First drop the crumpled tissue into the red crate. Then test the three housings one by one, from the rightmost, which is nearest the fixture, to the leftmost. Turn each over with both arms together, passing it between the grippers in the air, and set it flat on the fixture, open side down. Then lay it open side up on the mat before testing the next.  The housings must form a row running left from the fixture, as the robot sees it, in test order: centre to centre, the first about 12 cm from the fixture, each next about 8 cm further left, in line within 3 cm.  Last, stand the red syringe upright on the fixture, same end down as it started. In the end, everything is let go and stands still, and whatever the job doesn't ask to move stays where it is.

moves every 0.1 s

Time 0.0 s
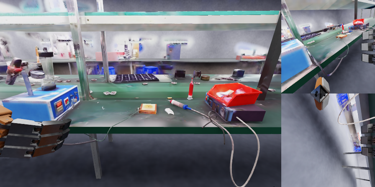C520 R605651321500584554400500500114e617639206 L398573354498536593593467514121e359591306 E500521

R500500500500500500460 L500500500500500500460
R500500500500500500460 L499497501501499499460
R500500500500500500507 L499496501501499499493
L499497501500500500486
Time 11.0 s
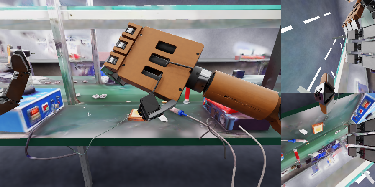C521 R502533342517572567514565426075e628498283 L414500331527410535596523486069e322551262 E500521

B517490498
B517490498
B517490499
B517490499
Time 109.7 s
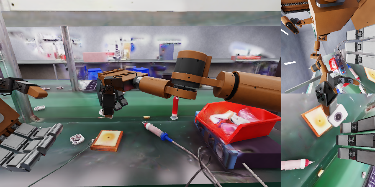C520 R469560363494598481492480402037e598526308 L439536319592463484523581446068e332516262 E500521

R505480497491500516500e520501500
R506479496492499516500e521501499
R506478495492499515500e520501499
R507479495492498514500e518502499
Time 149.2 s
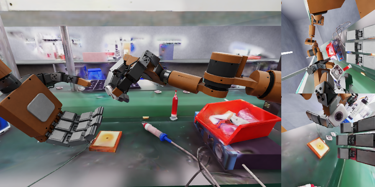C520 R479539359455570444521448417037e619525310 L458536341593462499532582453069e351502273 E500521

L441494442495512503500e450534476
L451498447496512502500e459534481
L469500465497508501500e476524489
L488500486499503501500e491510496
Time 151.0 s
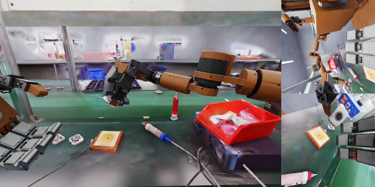C520 R476550363470586458508459409037e612525311 L441535322593465487522580444069e336513266 E500521

R495518504507501489500e487500502
R494519504507500488500e486501502
R495518503507499488500e485501502
R495518502507499488500e486500501
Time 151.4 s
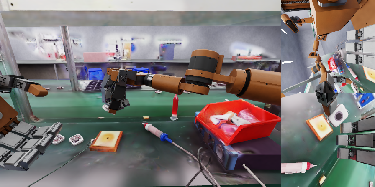C520 R474558365487594469502469405037e606524312 L441535322593465487522580444069e336513266 E500521

R496518502507499488500e485500501
R496516502508498488500e485501501
R496515502508498488500e485501500
R496515501508498488500e485501500
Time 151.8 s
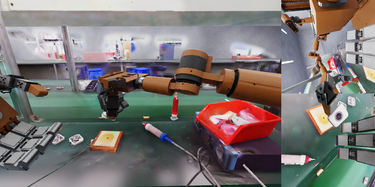C520 R473564367506598482499482402037e600524312 L441535322593465487522580444069e336513266 E500521

R497513500508497488500e486501500
R497512500507496489500e487501500
R496511500506496490500e487501499
R496509499507497490500e487501499
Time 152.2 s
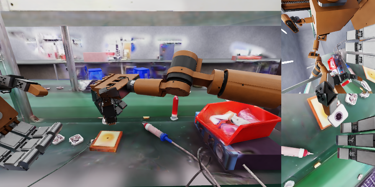C520 R472569367523597494502494400037e594524312 L441535322593465487522580444069e336513266 E500521

R497507499507497491500e488501499
R497506500506496492500e490502499
R497505499505496493500e490502499
R497505499504497494500e491501499
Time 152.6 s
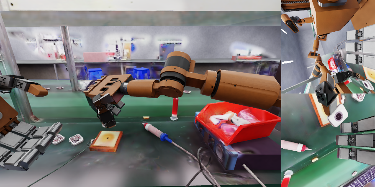C520 R471571368535594505507503400037e590525311 L441535322593465487522580444069e336513266 E500521

R497504499504498494500e492501499
R498503499503498495500e493502499
R498502499502498497500e496501500
R498501499e498501500
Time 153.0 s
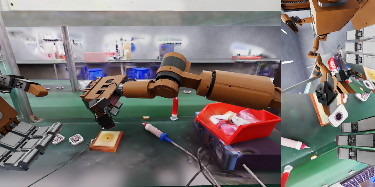C520 R470572368540591510510506401037e588525311 L441535322593465487522580444069e336513266 E500521

Re500501500
hold
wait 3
R500507500e500502501
R499519500501499500500e501505503
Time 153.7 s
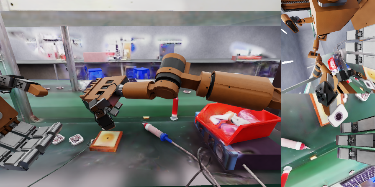C520 R470574368540591510510506401037e587525311 L441535322593465487522580444069e336513266 E500521

R500520500e501506503
R500510500e501503502
R500502500
hold
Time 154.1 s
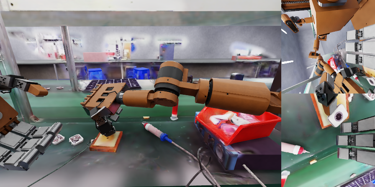C520 R470579367541591510511507401037e588527312 L441535322593465487522580444069e336513266 E500521

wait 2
R500501499e500500500
R500501496498502501500e499500499
R500501496497502501500e499500499
Re499500500
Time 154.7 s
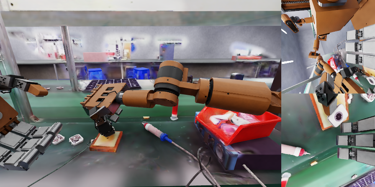C520 R470579366540591508509505401037e587527312 L441535322593465487522580444069e336513266 E500521

hold
hold
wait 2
R500500501e499500500
R499500504e497501500
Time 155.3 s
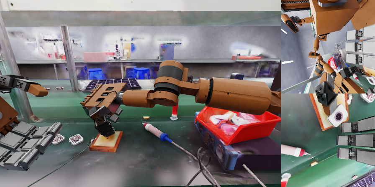C520 R470579366540591507509504400037e587527312 L441535322593465487522580444069e336513266 E500521

R499500505501500499500e497501500
R500501502e498501500
hold
hold
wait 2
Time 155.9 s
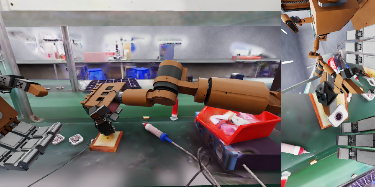C520 R469579367540591508509505401037e587527312 L441535322593465487522580444069e336513266 E500521

R500500500500500500525
R500500500500500500525
R500501500500500500506
hold
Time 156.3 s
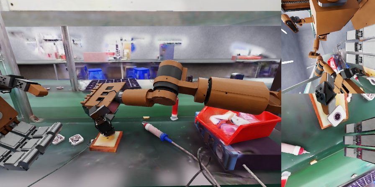C520 R469579367540591508509505401061e587527312 L441535322593465487522580444069e336513266 E500521

hold
hold
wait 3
R501496499501502500500
R502492497503504499500
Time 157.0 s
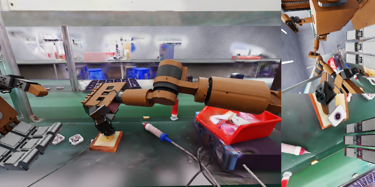C520 R470578367541591508506506400061e586526311 L441535322593465487522580444069e336513266 E500521

R503491497505504498500
R503491497505504498500
R503491498505504498500
R503491498504504498500e496499498
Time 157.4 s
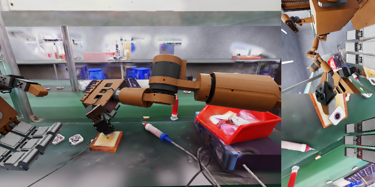C520 R471574366544589511501512401061e585522309 L441535322593465487522580444069e336513266 E500521

R502495498502502499500e498502500
hold
hold
hold
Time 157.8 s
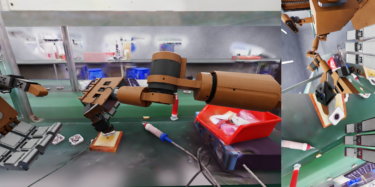C520 R471573365544589512500514401061e584522309 L441535322593465487522580444069e336513266 E500521

hold
R500507502500501499500e496503501
R499520505499503499500e493509503
R499523504498503499500e493511504
R500512501e497506502
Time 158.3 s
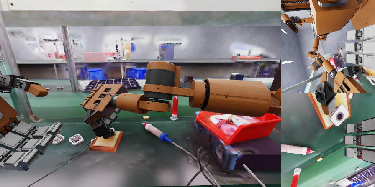C520 R471579366546589509497512401061e582525310 L441535322593465487522580444069e336513266 E500521

R500503500
hold
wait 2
R498499502
R496499503
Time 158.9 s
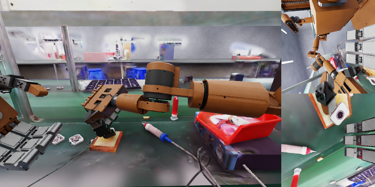C520 R471580367546588509497512401061e582526310 L441535322593465487522580444069e336513266 E500521

R498502502
R499505500
R500505500e502511506
R500504500e503512506
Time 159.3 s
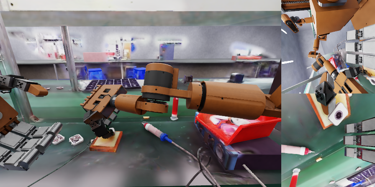C520 R470580367546588509497512401061e581527311 L441535322593465487522580444069e336513266 E500521

R500503500500500501477
R500501500500500500477
hold
hold
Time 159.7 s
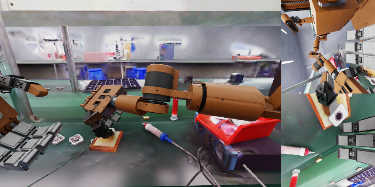C520 R470581367545589509497512401037e582529312 L441535322593465487522580444069e336513266 E500521

hold
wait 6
R500496500
R500491500
R500489500
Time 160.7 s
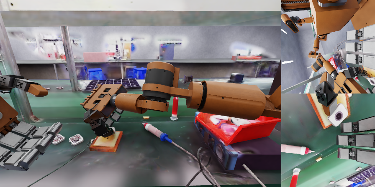C520 R470579367546588509497512401037e582528311 L441535322593465487522580444069e336513266 E500521

R500488500
R500489499
R500489499e502502501
R500494500e502504502
